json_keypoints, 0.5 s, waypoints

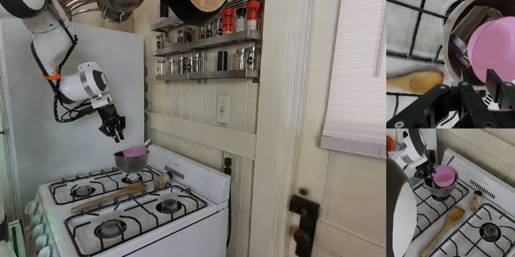R 474 338 226, 34 -8 -94, 90 30 30, 24. Camera 77 -646 463, 64 75 -18, 76 -64 2
{"arm": {"points": [433.0, 347.4, 338.6, 453.7, 331.3, 219.5, 493.3, 344.5, 232.6]}}

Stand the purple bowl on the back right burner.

{"arm": {"points": [463.6, 345.3, 260.4, 482.5, 330.8, 140.7, 522.6, 344.2, 153.6]}}
